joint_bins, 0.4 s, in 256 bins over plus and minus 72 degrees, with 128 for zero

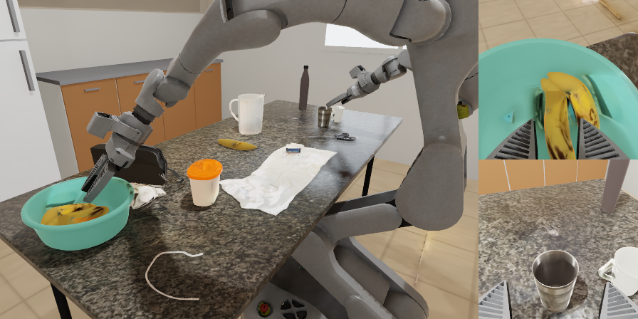R joints -104 -23 56 -137 55 -68 -9, 401 -582 136, 74 -28 -61, -35 -94 0, 100. L joints -33 56 138 -80 -159 -16 53, 636 596 96, 34 55 -77, 89 -45 8, 45. Camera -111 962 505, 53 -75 -40, -81 -58 0

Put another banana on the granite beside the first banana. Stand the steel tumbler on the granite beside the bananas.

124 125 128 129 135 132 123 210 128 128 128 128 128 127 128 101
